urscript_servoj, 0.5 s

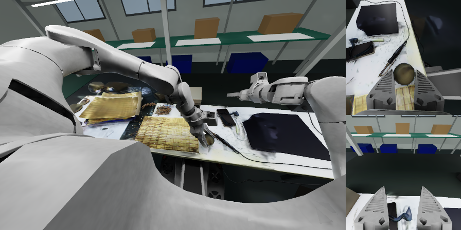R joints -64 -39 2 -126 89 -67 -56, 459 -275 132, 76 1 -65, 2 -100 0, 119. L joints -28 40 117 -133 -72 42 -7, 150 -72 51, -7 -46 -88, -99 17 -1, 75. Base. Head 11 49. Camera -122 37 569, 64 17 -75, 16 -98 -9
servoj([-1.1133, -0.6783, 0.0416, -2.1972, 1.5498, -1.1706, -0.9812]) # right
rq_move(2) # right
servoj([-0.4879, 0.7032, 2.0401, -2.3279, -1.2490, 0.7301, -0.1261]) # left
rq_move(96) # left
set_base([0.000, 0.000, 0.0000])
set_head([0.1895, 0.8618])

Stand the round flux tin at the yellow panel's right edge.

rq_move(1) # right
servoj([-0.4054, 0.6695, 2.0374, -2.2930, -1.2072, 0.7306, -0.1044]) # left
rq_move(119) # left
set_base([0.000, 0.000, -0.0007])
set_head([0.1895, 0.8598])
